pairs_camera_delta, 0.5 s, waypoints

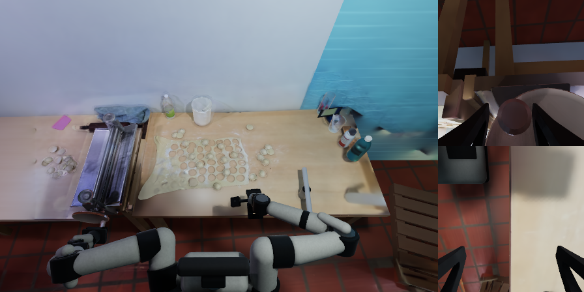R 161 293 1166, 0 51 86, -2 -86 51, 89. L -566 403 1187, -6 -3 100, -100 -2 -6, 42. Camera 1270, 0 -55 -84

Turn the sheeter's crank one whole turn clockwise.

R: position x=+1 y=-2 z=+0 grip=-1 | L: position x=-2 y=+0 z=+0 rotation rx=-0.1 ry=-0.2 rz=-0.1 grip=-42
